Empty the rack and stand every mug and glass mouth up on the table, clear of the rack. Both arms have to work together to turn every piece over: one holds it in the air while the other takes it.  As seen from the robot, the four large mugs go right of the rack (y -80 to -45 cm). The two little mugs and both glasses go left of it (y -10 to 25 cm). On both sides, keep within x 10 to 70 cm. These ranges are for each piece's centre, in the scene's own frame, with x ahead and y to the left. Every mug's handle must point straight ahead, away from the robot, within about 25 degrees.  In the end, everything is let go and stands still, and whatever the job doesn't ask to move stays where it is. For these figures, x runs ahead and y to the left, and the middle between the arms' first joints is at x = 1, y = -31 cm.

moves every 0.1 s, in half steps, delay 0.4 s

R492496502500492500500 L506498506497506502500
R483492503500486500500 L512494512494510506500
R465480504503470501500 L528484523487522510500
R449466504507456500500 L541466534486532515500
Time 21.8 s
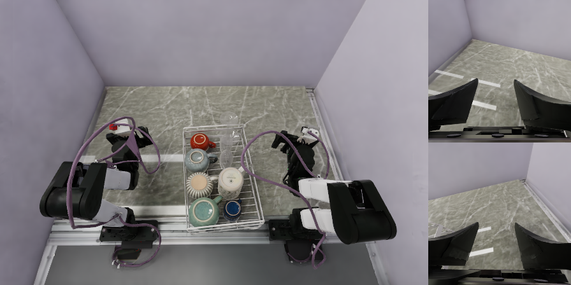C559 R581680363518509598597517481086 L425678370478507597597489523087

R430452499510440501500 L554448533482544517500
R418446495512430500500 L562450524477552520500
R407442483512422497500 L567456503471558522500
R404436475514418496500 L568460486466560522500
R403432461516416495487 L567460463467562519500
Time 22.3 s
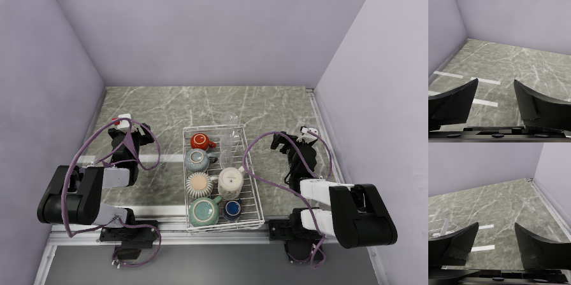C559 R577679363503509600598518495086 L429673374488511599599494513087

R406432451516416495487 L565456448468562516500
R410436437515414494477 L562452427470562515500
R413440426515414494486 L562448413470560513500
R419444413514414492476 L561446395474560511500
R425448403516414491485 L560444381476560507500
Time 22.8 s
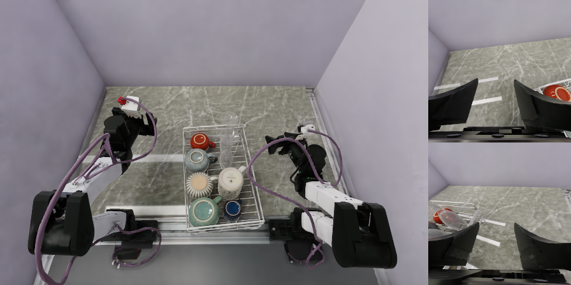C559 R564671357461504592591518538074 L441660375518522596598504480087

R432452396516416491490 L556450370477558504500
R436456391514416492500 L553452365478554501500
R435464408511428491500 L545460372480548498500
R435468424509438492500 L541468379482542497500
R443476457506460494500 L531480403485534497500
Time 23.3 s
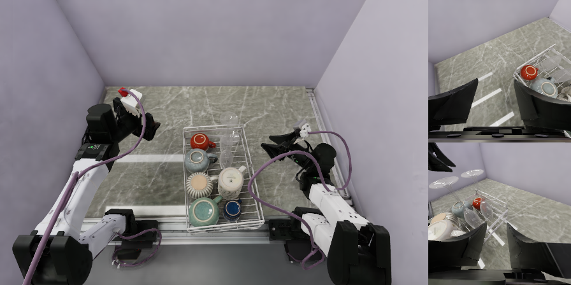C559 R552663343423499564563511576047 L451645359546532583586507450087

R448484479503476498500 L525488423486528496500
R470490497502490499500 L517496450489520497500
R485490506 L511498468494514497500
R498486513 L508496482496508498500
R498484513 L506492487499506498500
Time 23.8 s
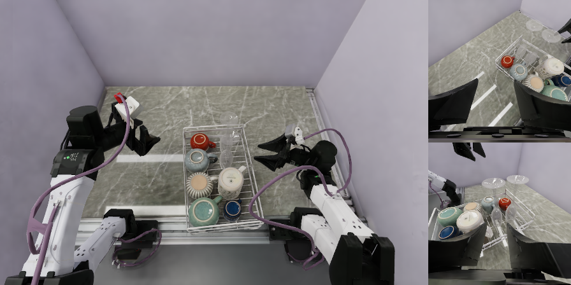C559 R542659330406499534534505594047 L458637340562537569573502432087

R498484513 L504490491502506499500
R500482512 L504488491502506499500
R499486510 L505488493503506498500
R499492505 L501492495
L501498497
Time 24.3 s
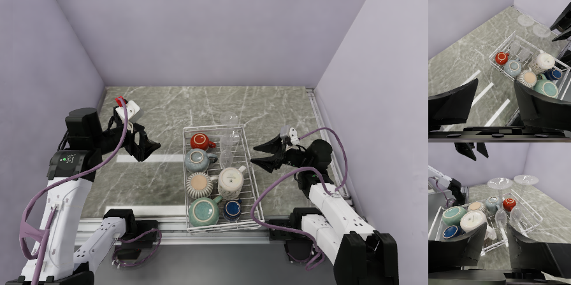C559 R540660330405500532532506595047 L459638337565540565571499430087

hold
hold
hold
hold
hold
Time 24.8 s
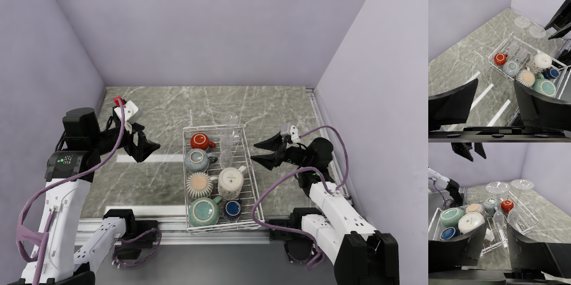C559 R540658331406499533533504594047 L459636336567538564569500428087

R491500501
R481504504
R463514512
R452522521504502500500
R438516529507506500500
R432506535513508502500
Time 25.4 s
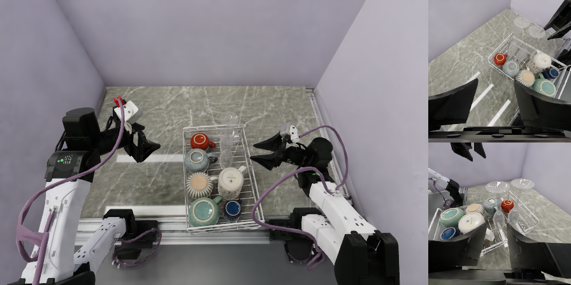C559 R539659331405499532532505595047 L459636336567538564569500428087

R433492537514510504500
R439480543516510504500
R453474539516512504500
R462472534516510504500
R471476526515508505500
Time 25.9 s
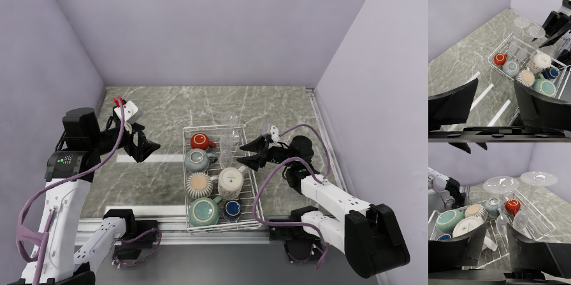C559 R526665332404503528528509595047 L459636336567538564569500428087

R475480521512506505500
R486482515510506506500
R494480510510504506500
R500478507510504506500
R501480506510502506500
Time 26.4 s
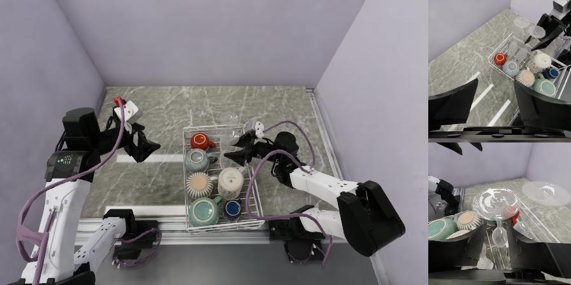C559 R517665337405503532532506595047 L459636336567538564569500428087

R500480504509500504500
R499480503509500504500
R499484503507500505500
R501488502506500503500
R500492500
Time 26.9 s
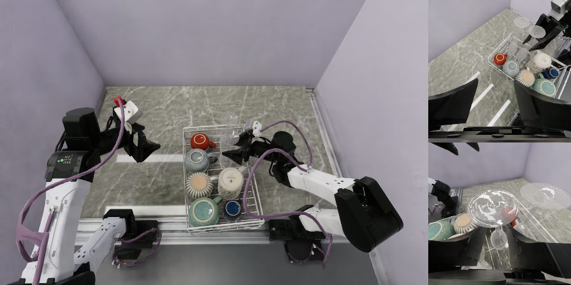C559 R517664338406502533533506594047 L459636336567538564569500428087

hold
hold
hold
hold
R502502499498500501460
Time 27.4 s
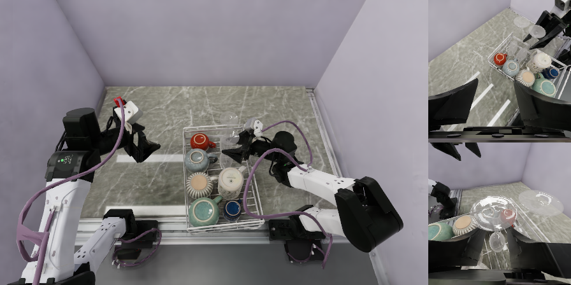C559 R516662339406499533533502594047 L459636336567538564569500428087

R502502499498500501460
R502502499498500501467
R502504499499500498492
R502504499499500498493
R502504499499500498493
R502490499 L502496508505502501500
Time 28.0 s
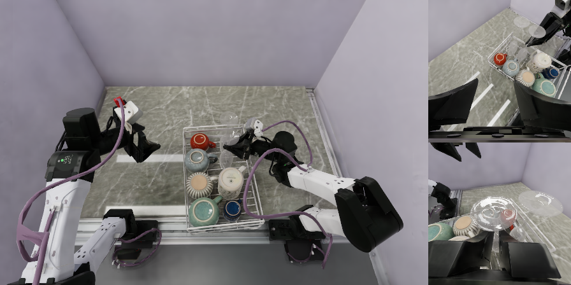C559 R516662339406499533533503594009 L459636336567538564569500428087

R502476499 L506494518512504500500
R502444499 L512490532526510501500
R500412500 L519484544538518501500
R499370498501500502493 L528474551551526505500
R502348492499500503493 L537460555563532505500
R508350479485500502493 L543454549570536505500
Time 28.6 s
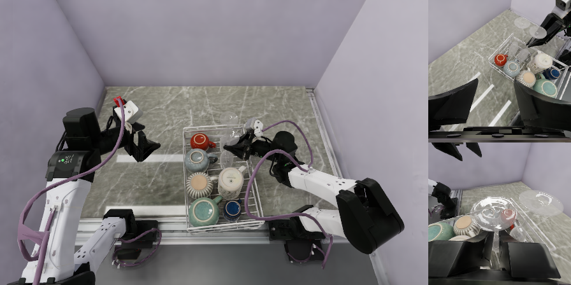C559 R517661338406501533533504594009 L459636338567536565569502428087

R515360470470500501493 L545450541576538507500
R515382466446502503493 L547446528580538506500
R513398467429504505493 L546442519583538507500
R505432481413506507493 L548446507584536509500
R498456497404508510493 L547448498584536509500
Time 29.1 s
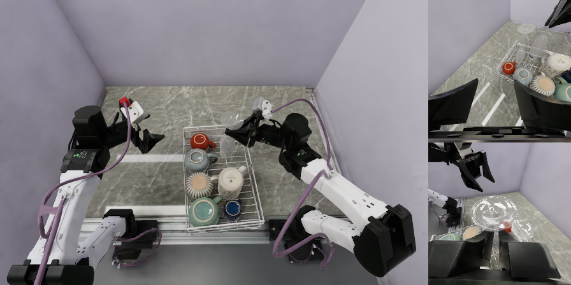C559 R517631337406496533533501594009 L462637348574521564560524424087

R488486523398510511493 L546452484585534511500
R482506541394512513493 L544452477585532511500
R478510554398516516493 L543456466585530511500
R475506556404516519493 L543458459586530512500
R473504565408518521493 L541464448586528512500
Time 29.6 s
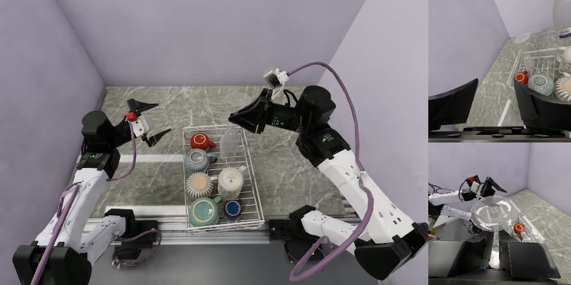C559 R517612334406504534533539586009 L469633350584498554544558432087

R471504570411520522493 L542468441585526511500
R470512575414520523493 L542472434584524509500
R471516577416520523493 L543474431583522507500
R474516571424520521493 L548472444569518506500
R478510566436518521493 L551472456555512503500
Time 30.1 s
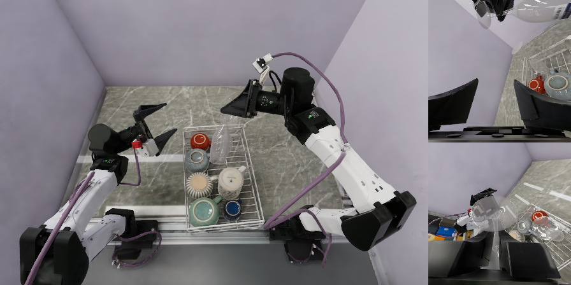C559 R510617347409519537535584542009 L476630342593483532529588463087

R484498551453516518493 L547476477535506500500
R488488539463512517493 L539482496519500501500
R494478525480508514493 L521488513508494498500
R497470515491506512493 L511490519501492497500
R501470509499504510493 L505490520498492497500
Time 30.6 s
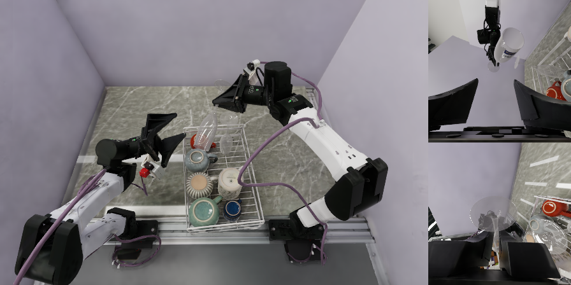C559 R506624359412529537531595501009 L485628332597478512523597492087

R500470507502502508493 L503488517496492498500
R500470507504502507493 L504488514496494498500
R500472507504502507493 L503488512496494498500
R500474507504502507493 L502488511
R500480504 L501494506
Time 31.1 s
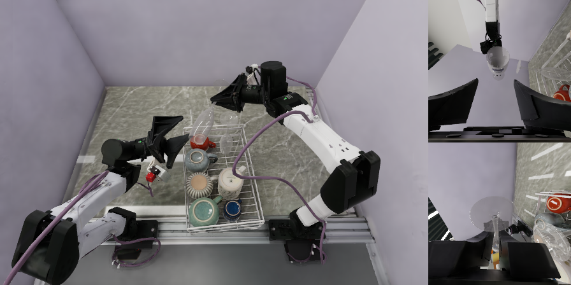C559 R505624362412530537528596491009 L487628332597478512523597497087

R499490503
R500496500
L499496498
L500496496
L501496497
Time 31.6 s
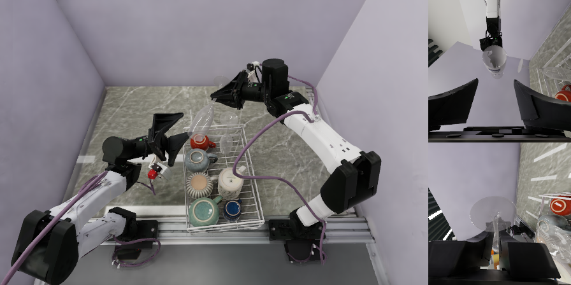C559 R505621363412526539525596492009 L488627334596477515524597495087

hold
hold
hold
hold
L507500508499496503500
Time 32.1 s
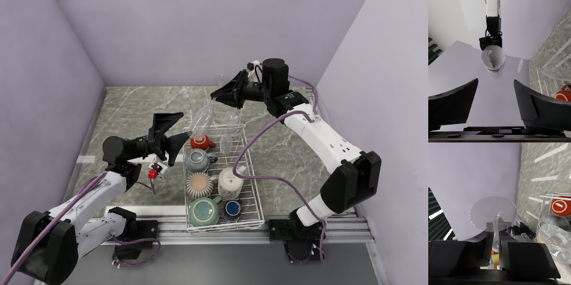C559 R505621363412526539525597492009 L488626334596477515524597495087

L513500518498488504500
L536490514499490503500
L553484511498494501500
L559488510
L554496517497496502500
L542508520495496503500
L534510519495498503500
L520508514
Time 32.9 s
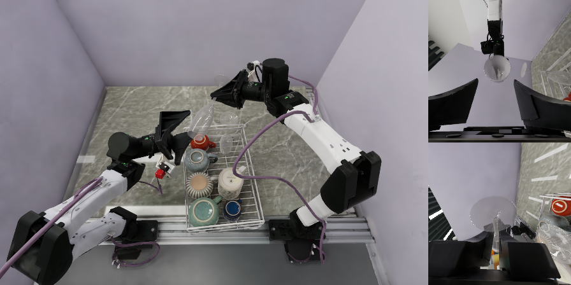C559 R505621363412526539525597492009 L496621332596476513524597498087

L511506510
L502506508
L501506506
L501506506
L501506506
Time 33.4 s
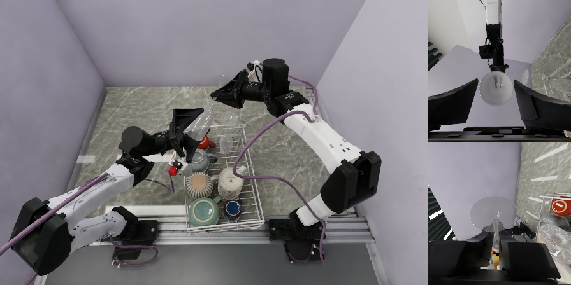C559 R505621363412526539525597492009 L502621334596477514524597497087

L503506505498498501460
L502504503498498501460
L501504502498500501460
L498498501500500500460
L498498501500500500460
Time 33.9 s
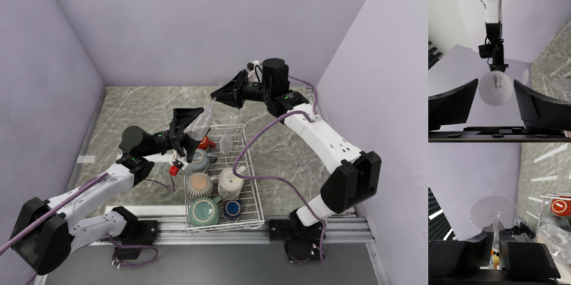C559 R505621363412526539525597492009 L502622334596478515523597496064

L500498500500500500460
hold
hold
hold
hold
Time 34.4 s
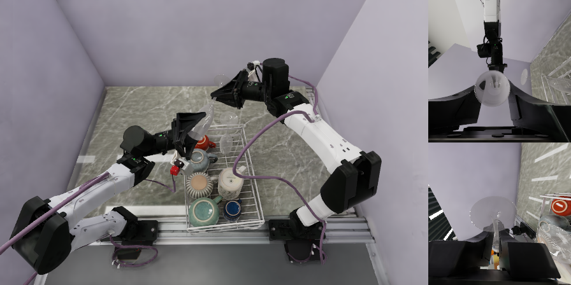C559 R505621363411526539524597492009 L502622335596478515523597496052

R499502498499498498540
R499502498499498498540
R499502498499498498538
R500504500499500498507 L498490497
R498506501 L498488497505500497490
R498504501 L498488497505500497490
R499504503 L498488497505500497490
R500502504 L498488497505500497490
R509500499 L481492495505500497490
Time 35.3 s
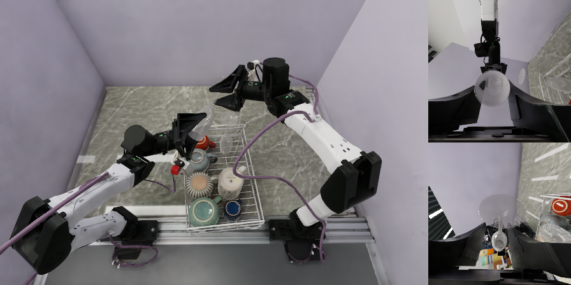C559 R505620363411526538525597492051 L503624335597480515521598493052

R517498497 L463496492505500497490
R534494487 L430508499498496497490
R552488479 L403522504490494499490
R576482463503500501500 L398530536470486497490
R589482450505498501500 L412530563453482495490
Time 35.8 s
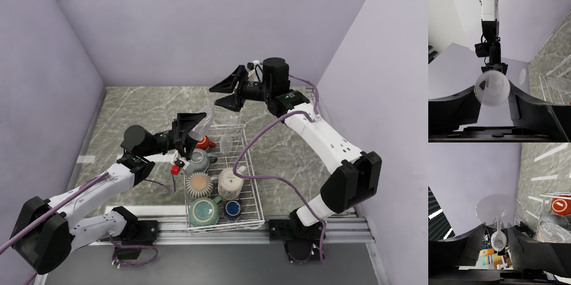C559 R505621363411526538525596492051 L502623335596479516522597495052

R592506447517492497500 L425530586440478489490
R586530452529490495500 L431530600432474487490
R570556461540486488500 L427530610429468481490
R556566469549484488500 L421532615427462478490
R547562477557484487500 L413540616428458475490
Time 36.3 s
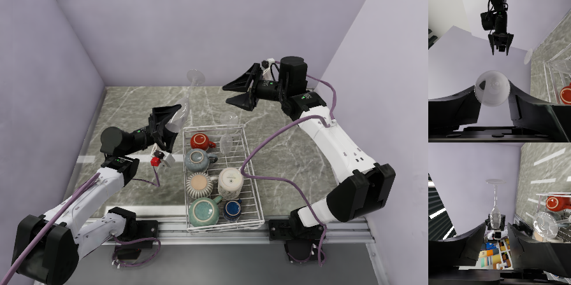C559 R521616359412523542525597498051 L481623347591478535529594485052

R541558479565484488500 L407546615426454472490
R537554481569486487500 L401550609427452471490
R536552482571486486500 L397552602430450467490
R531552482573488485500 L392554596431450466490
R531554482572488484500 L387558589433448465490
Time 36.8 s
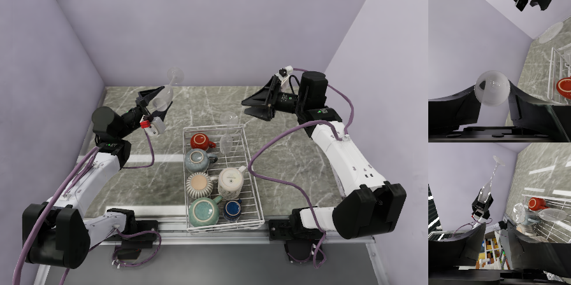C559 R532628355412521543531593519051 L468623367579483559545582464052

R528554481573490483495 L383562582438446465490
R527554482573490483495 L383564573439446464490
R526554480572492481500 L380568563443444462490
R523554480572492481500 L377568555445442461490
R521552476571492479500 L375570543447440461490
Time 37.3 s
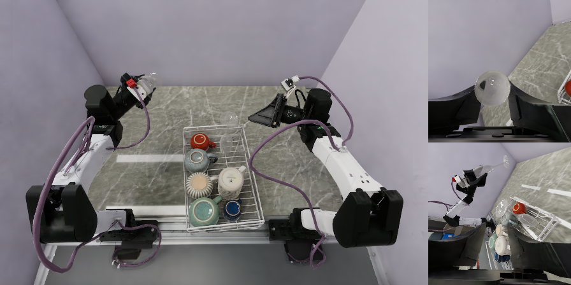C559 R538640352411513544537577553051 L449627387554497584571557458052

R518552476571494479500 L373570537450440462490
R515550475570494480500 L372574526453438463490
R513548474568496481500 L370576520453438463490
R506542478563496482500 L372580510455436463490
R501534481559498482500 L374582502458434464490
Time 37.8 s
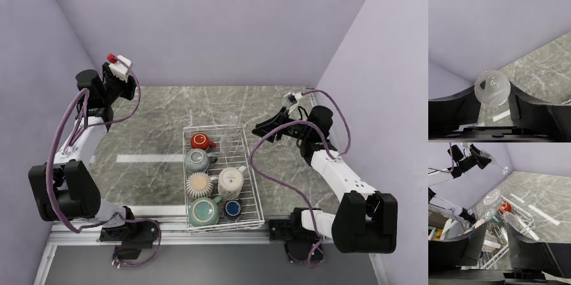C559 R543653349410506544542543580047 L423637401518517597593527477052

R486522492546498487500 L377586491461434465490
R474516499533500490500 L379588483462434467490
R468512505520500495500 L405594479470446473490
R470518508508504498500 L429598477476458479490
R485522511500506500500 L465588479485474486490
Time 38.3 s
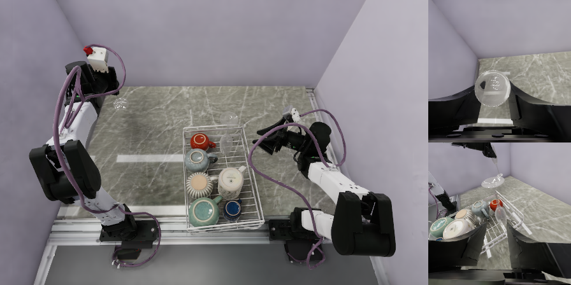C559 R544660347410501543543513589047 L400648406488537592599510508052

R495520507497508499500 L485580483491486489490
R500516504497508499500 L495562487495492491490
R499516503497506499500 L496540493498496492490
R498516501496506500500 L496520498
R499516498496504500500 L496514498
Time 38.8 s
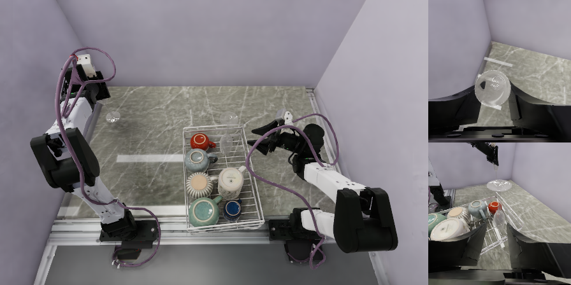C559 R540660347408499540540503592047 L387663404471551581595503532052

R499514498496504500500 L495514496
R501514497 L495514496
R501510497 L497516495
R499506498 L500516496
L502512496
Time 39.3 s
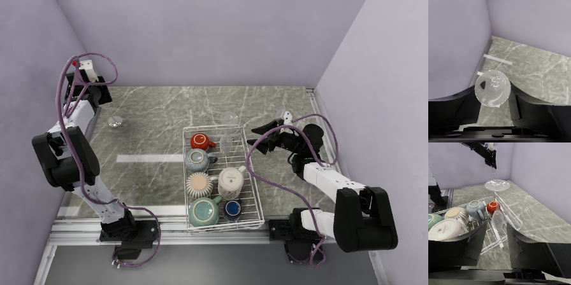C559 R539660348409499542542503591047 L387665404470551581594502533052

L503506498
hold
hold
hold
hold
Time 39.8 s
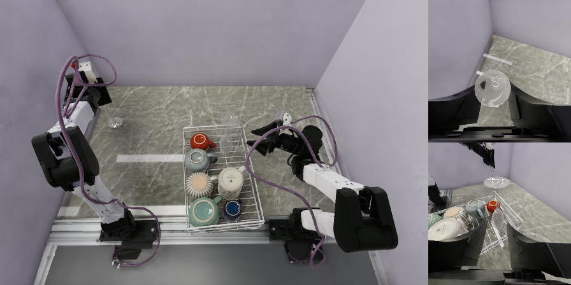C559 R539661348410499543543503590047 L386666403470552580594501535052

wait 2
R492500502 L501508502
R482500506 L500516500
R464502514501500502500 L500522500
R451498524 L498526501
R438492536505504504500 L497522502
